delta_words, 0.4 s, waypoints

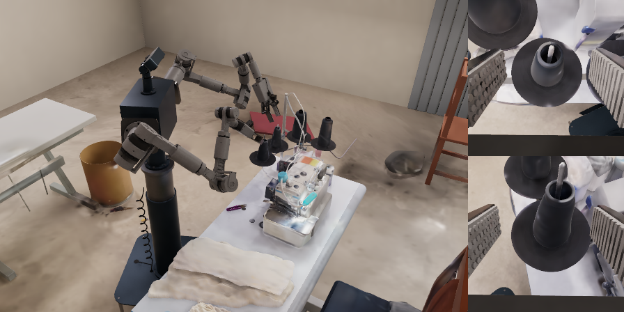R 103 1035 1657, 50 70 50, 70 1 -71, 66. L 202 1003 1807, 40 88 -25, -51 -1 -86, 62. Camera 1348, 0 56 83, 100 0 0

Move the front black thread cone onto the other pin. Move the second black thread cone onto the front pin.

R right 38 down 43 away 25 tipnear 1 close 1 L right 15 down 71 near 8 tipleft 1 open 2
